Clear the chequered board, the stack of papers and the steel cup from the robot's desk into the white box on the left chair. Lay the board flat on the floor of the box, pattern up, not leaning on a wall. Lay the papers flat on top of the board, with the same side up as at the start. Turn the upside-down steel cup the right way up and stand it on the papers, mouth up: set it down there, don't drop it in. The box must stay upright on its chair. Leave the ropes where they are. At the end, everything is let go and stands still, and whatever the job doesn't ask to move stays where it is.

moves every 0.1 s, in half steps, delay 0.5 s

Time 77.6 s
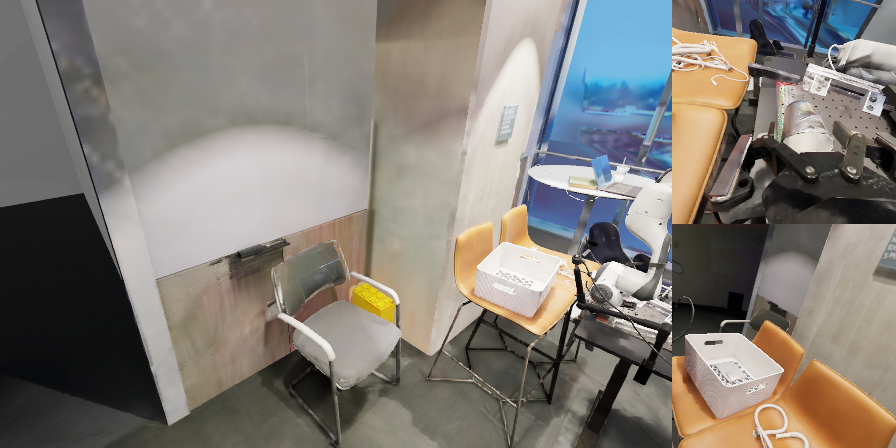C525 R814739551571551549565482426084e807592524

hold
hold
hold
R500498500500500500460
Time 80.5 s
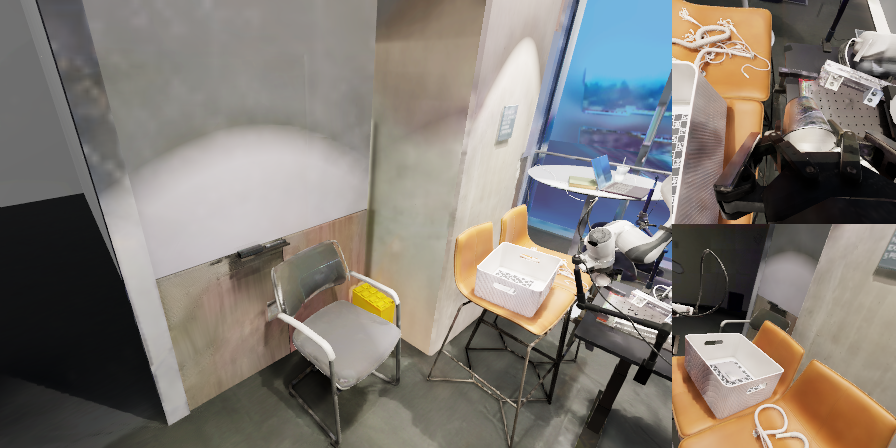C525 R796715560552579533567486427070e839573516

R425472518477498527490
R419474525478498526490
R414478527477498527490
R416484527480498524490
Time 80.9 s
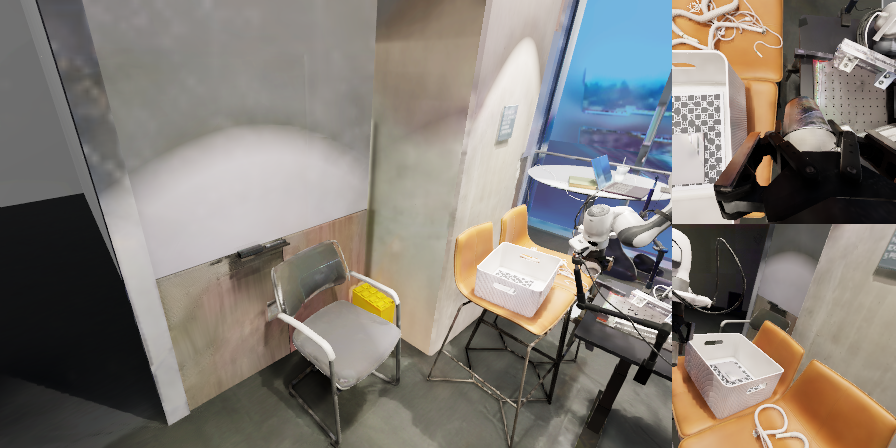C525 R783706564533592518569489428069e847571514

R409490532479496522490
R404496534479496522490
R404498534479496522490
R399502538479498522490
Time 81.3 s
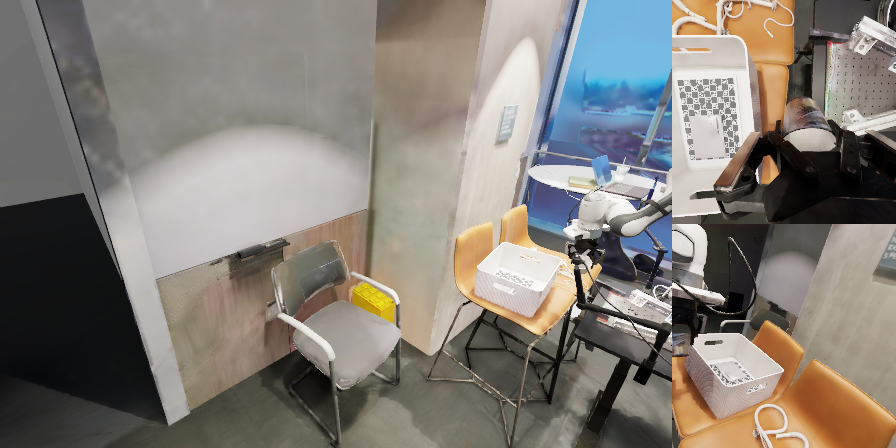C525 R773702568520598509570492429069e848571515

R396504541481498521490
R394506542481498521490
R393508545482498520490
R391510546482496520490
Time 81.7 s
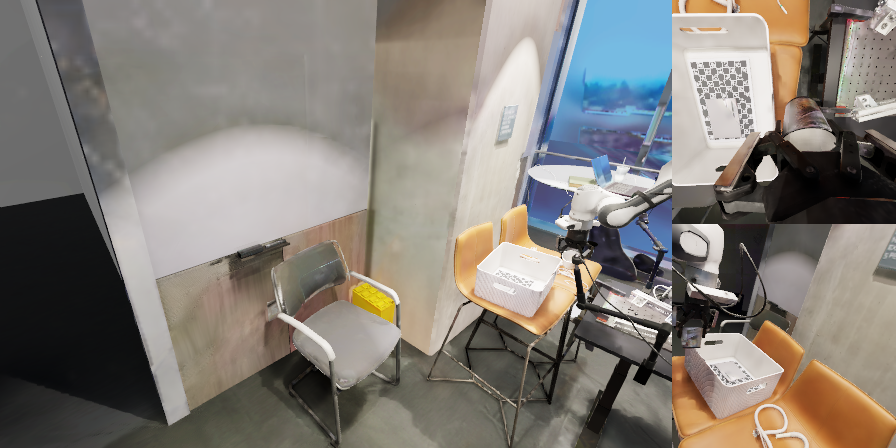C525 R762698572509600500571494430069e844572518

R389512546482496520490
R414512532485496517490
R413516530485496515490
R408518530485496515490
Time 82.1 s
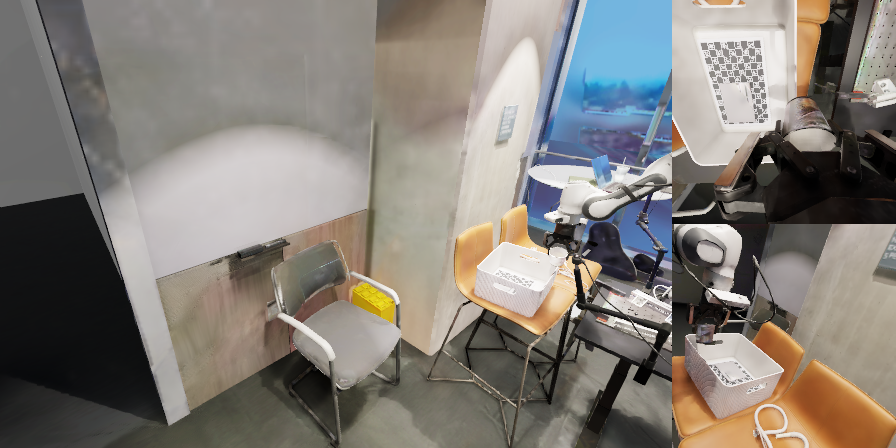C525 R750697577498600491571495429069e838575524

R405516531484496518490
R402526535482496518490
R403536536481496517490
R418534528484496513490
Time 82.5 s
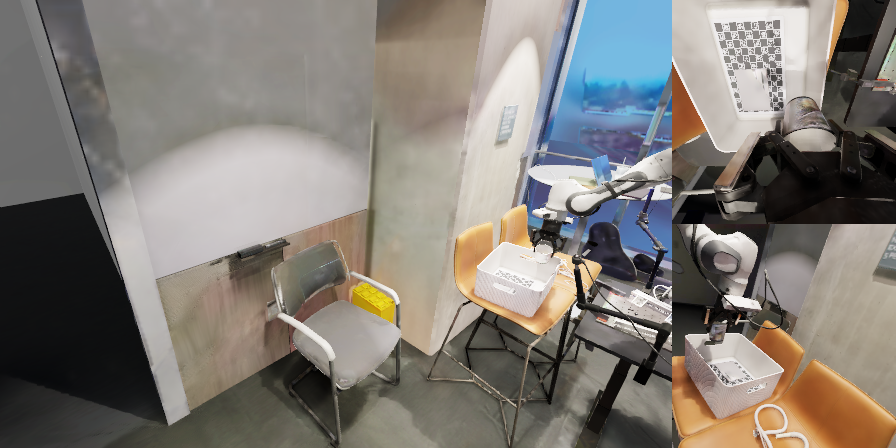C525 R738698584489598486571497430069e831579531

R420548527484496513490
R421558524484496513490
R437546515488496512490
R444560517489496511490
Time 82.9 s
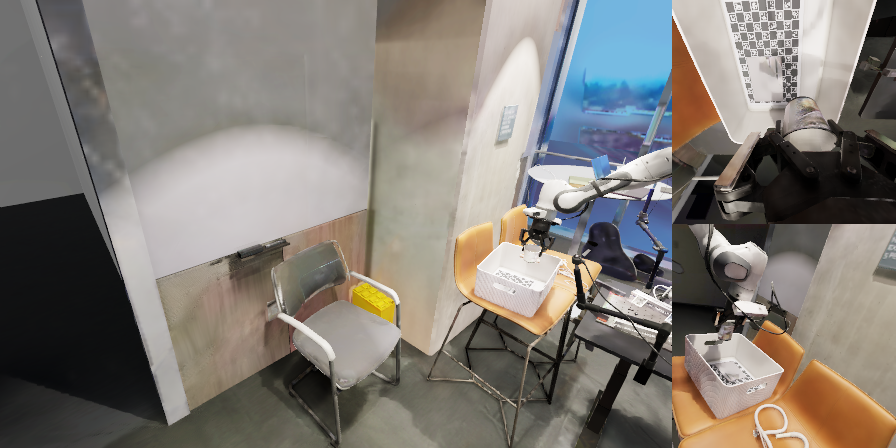C525 R727700589482596481571499429069e825585537

R449570517489496511490
R455560512491496510490
R462572512493498509490
R466582512495498509490
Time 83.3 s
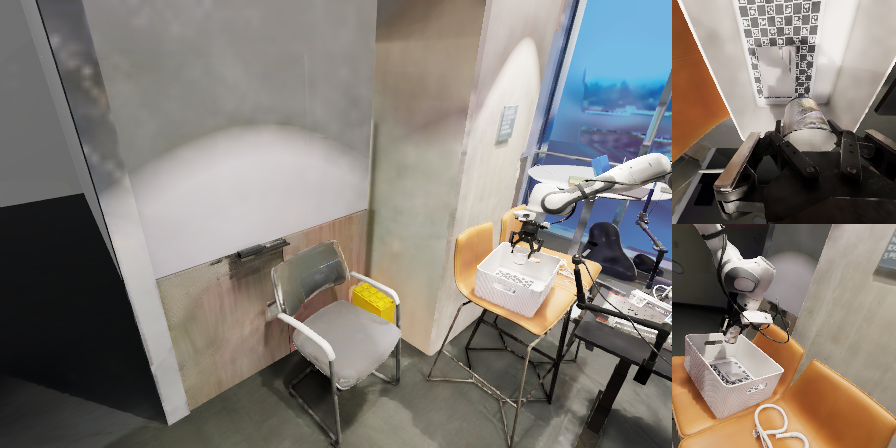C525 R718706594477594476571499429069e819592544

R471578508497498508490
R473586507497498508490
R474586506497498508490
R476582506498498505490
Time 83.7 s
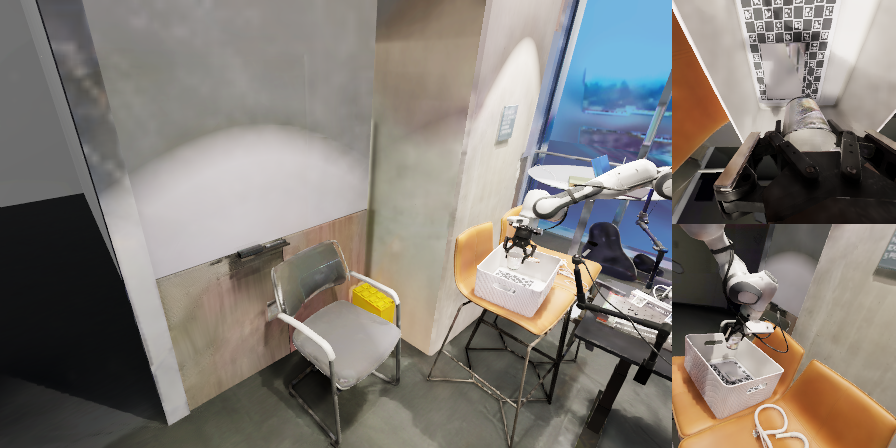C525 R715715596475593472571498430069e814599549

R476560506498498505490
R476552504499498507490
R476544504499498507490
R479540502499498507490
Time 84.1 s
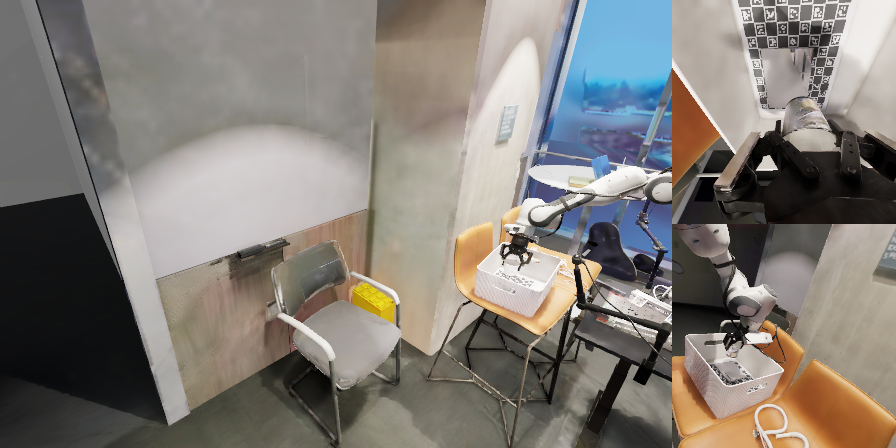C525 R714727598474592472571498430069e811605553

R479538502499498507490
R481534501498498505490
R480532500498498505490
R480530500498498505490
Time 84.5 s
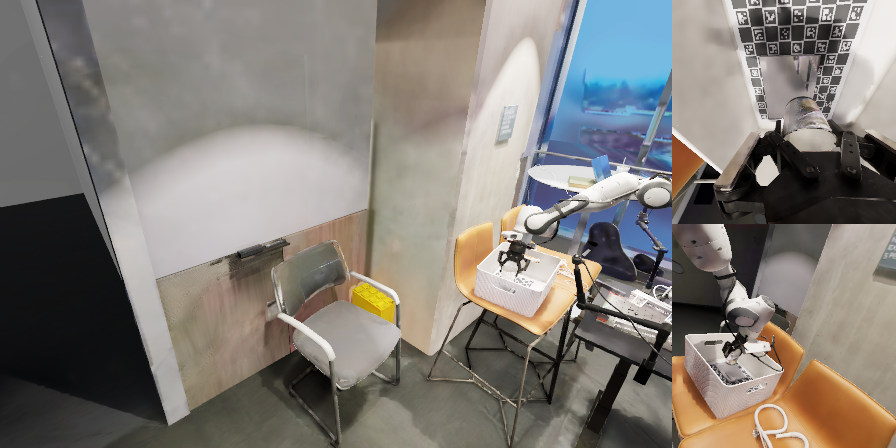C525 R714735598475592472571498430069e809611555

R480528500499498507490
R480528500499498507490
R480524500499498507490
R482518499498498505490
